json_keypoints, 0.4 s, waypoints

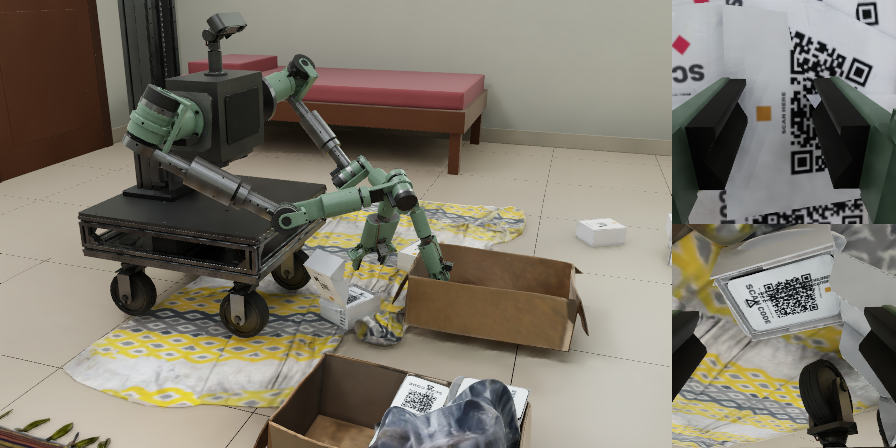R 428 0 221, -31 29 -90, -67 -75 -1, 73. L 633 188 66, 37 2 -93, 1 -100 -1, 33. Camera 949 -1670 987, -33 88 -34, 94 35 0
{"right": {"points": [465.8, -34.8, 329.3, 459.3, 34.7, 221.1, 397.3, -34.7, 220.3]}, "left": {"points": [588.4, 186.0, 178.0, 633.0, 161.6, 66.2, 632.3, 214.1, 66.8]}}

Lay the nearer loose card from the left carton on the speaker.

{"right": {"points": [465.9, -34.7, 329.4, 460.2, 35.7, 221.2, 396.6, -35.4, 220.3]}, "left": {"points": [587.5, 181.7, 195.1, 632.0, 155.6, 83.8, 631.5, 206.7, 83.3]}}
